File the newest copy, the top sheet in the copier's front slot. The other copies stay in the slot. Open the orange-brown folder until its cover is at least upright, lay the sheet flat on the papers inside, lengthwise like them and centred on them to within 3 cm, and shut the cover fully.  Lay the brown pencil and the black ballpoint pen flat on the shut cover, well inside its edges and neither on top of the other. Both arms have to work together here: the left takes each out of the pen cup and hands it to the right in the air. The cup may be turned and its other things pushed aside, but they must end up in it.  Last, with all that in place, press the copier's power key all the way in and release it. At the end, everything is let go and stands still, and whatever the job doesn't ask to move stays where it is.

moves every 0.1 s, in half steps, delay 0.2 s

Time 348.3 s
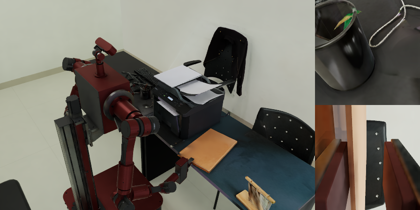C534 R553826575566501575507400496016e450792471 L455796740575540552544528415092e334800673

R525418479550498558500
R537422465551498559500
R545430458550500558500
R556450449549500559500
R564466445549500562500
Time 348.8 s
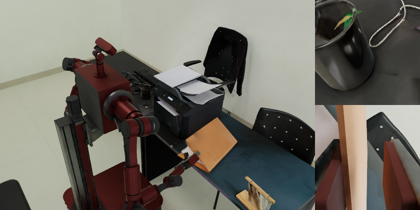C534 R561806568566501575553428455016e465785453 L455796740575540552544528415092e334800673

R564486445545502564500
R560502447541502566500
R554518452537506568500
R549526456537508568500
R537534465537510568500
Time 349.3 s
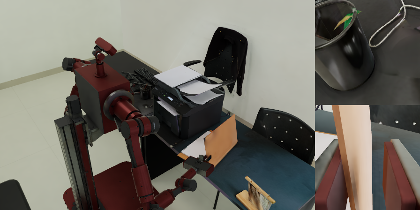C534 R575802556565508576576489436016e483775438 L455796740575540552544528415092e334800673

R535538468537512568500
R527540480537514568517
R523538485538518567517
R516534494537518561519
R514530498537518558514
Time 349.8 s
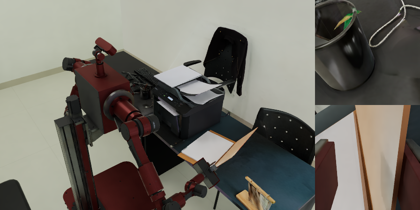C534 R585813548563525573547563438033e498765432 L455796740575540552544528415092e334800673

R511518498530516544510
R508512499523512529507
R502508501512506514500
hold
hold
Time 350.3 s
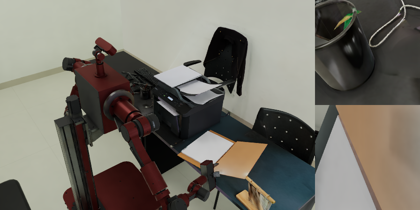C534 R587819547562530572513587452053e502764432 L455796740575540552544528415092e334800673

hold
hold
R504506498512504514506
R507510497523510526506
R509514494525512530500
R508518496527512531500
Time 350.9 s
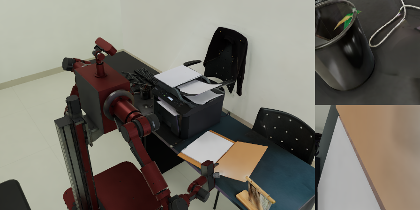C534 R587820547562530573506591458058e504764433 L455796740575540552544528415092e334800673

R509514494521510525500
R508510496516508519500
R504506498509504509500
hold
hold
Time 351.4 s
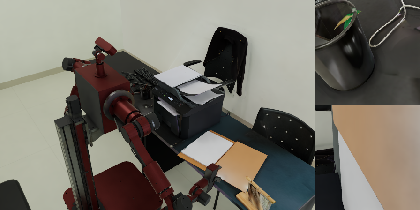C534 R588824546562530573481595477059e507763433 L455796740575540552544528415092e334800673

hold
hold
R470490481
R440480460
R422456499502500497500
R419432545503498492500
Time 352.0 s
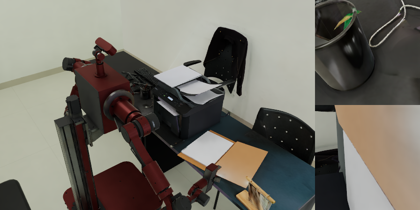C534 R583821543562529573481596478059e501764432 L455796740575540552544528415092e334800673

R416436575507498493500
R418448587509496491500
R421454596508496489500
R423460600508496489500
R424464603506496492500
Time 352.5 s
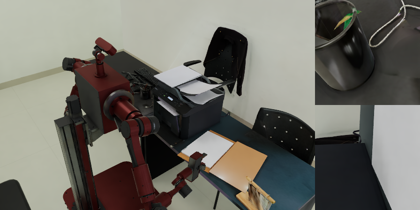C534 R565806559562520576490598482059e480773437 L455796740575540552544528415092e334800673

R424468606502494494500
R424472606501494498506
R426474607500496500505
R425476608497496505500
R426478610494494508500
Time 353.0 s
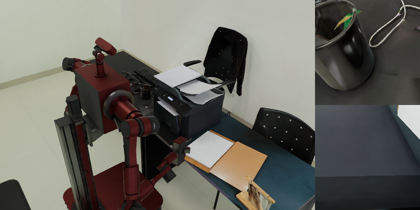C534 R544798586559515579497599483064e456789463 L455796740575540552544528415092e334800673

R428480611493494510500
R428482611492496514500
R427484612491496516500
R428484614490496517500
R432488609491496516500
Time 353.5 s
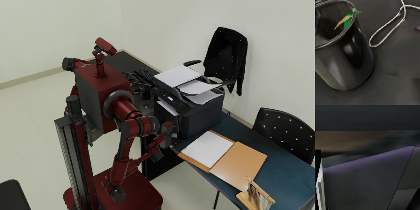C534 R524794615553526580490596476065e431791500 L455796740575540552544528415092e334800673

R435490604492498514500
R448494586494498508500
R460494570
R480500535
R493498510
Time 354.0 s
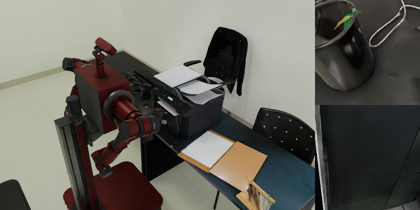C534 R508792642548538579480593468065e415779531 L455796740575540552544528415092e334800673

hold
hold
R526502501500496500500
R550504502500490500500
R551504512500492500500
R543504523
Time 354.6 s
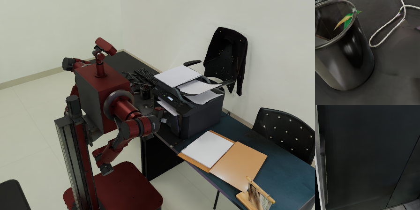C534 R512792644545538581481593467065e418779535 L455796740575540552544528415092e334800673

R533506523
R528508520
R521512515
R515516510
R507512505
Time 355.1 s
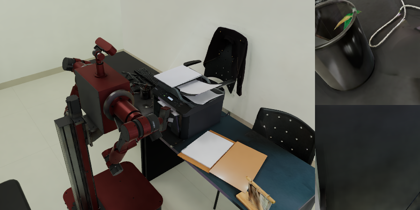C534 R520795649544538582482593467065e428785539 L455796740575540552544528415092e334800673

R498508499
R490502493
R482498487
R479496485
R479496485
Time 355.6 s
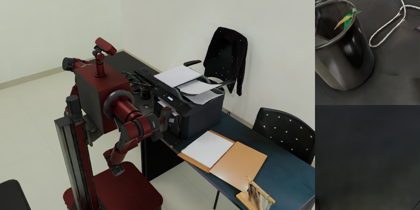C534 R520795649544537582482593468065e429786539 L455796740575540552544528415092e334800673

R480496486
R484496488
R492490497501500498486
R499484504504500498486
R503480507507500497476
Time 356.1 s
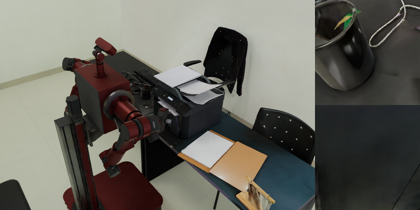C534 R516794645544537582482593467060e424784535 L455796740575540552544528415092e334800673

R504480508508500496480
R504482508509500494476
R503482507510500493480
R504484505509500494483
R502486504509500494488
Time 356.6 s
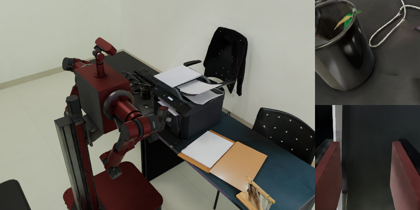C534 R516789647546529584486596475019e426786533 L455796740575540552544528415092e334800673

R500490503505500496492
R500496500500500500495
hold
hold
hold
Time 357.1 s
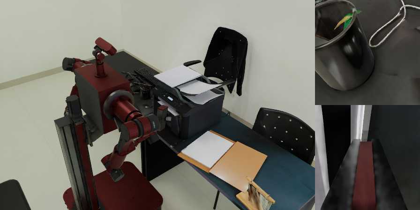C534 R516787648546525585488597478000e427788531 L455796740575540552544528415092e334800673

hold
R495500497496500502514
R489500492491500506508
R489498492484500508510
R491496491480500510509
R495494494486500510509
R497496498491500506506
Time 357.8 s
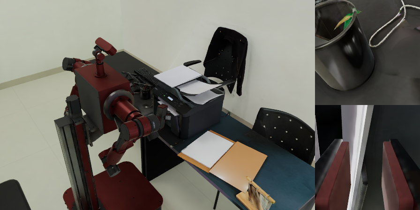C534 R515787646545534583484594470017e423783536 L455796740575540552544528415092e334800673

R500498497
hold
hold
hold
hold
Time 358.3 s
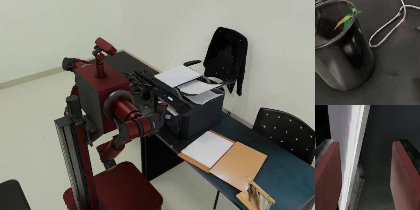C534 R514786645544540580481591464024e420778542 L455796740575540552544528415092e334800673

R498508499503500500517
R496516495504500498517
R497520493501500498520
R499518494500500500516
R503516500500500500518
R508516503500500500514
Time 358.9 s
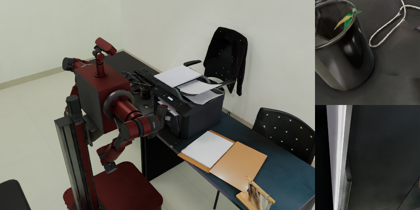C534 R514789644544539581482592466054e420780539 L455796740575540552544528415092e334800673

R517512510
R523508516
R525504520
R526504519
R521504515
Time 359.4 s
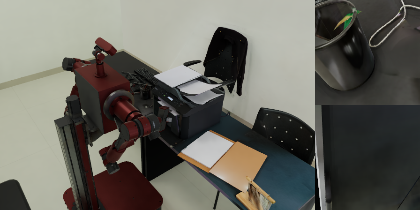C534 R517793646544539581481592466070e424782540 L455796740575540552544528415092e334800673

R516506512
R508512506
R502518501
R497516498
R495508497
